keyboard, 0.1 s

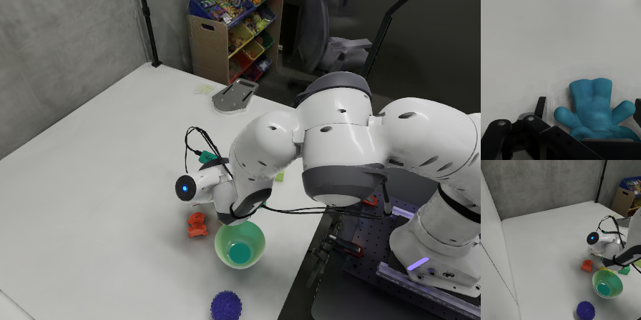R -39 875 641, 31 76 57, 88 0 -48, 88. Camera 892, 0 75 66, 100 0 0

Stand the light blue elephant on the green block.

> x4
